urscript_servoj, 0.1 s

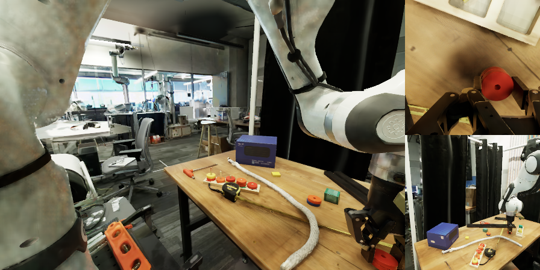R joints -20 33 -14 -116 16 146 -80, 490 -334 19, -1 1 -100, -57 82 2, 36. Camera 64 -308 327, 63 75 -20, 76 -65 -3
servoj([-0.3538, 0.5738, -0.2429, -2.0245, 0.2718, 2.5516, -1.4013])
rq_move(142)

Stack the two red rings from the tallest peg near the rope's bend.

servoj([-0.3552, 0.5869, -0.2405, -2.0178, 0.2742, 2.5717, -1.4018])
rq_move(238)
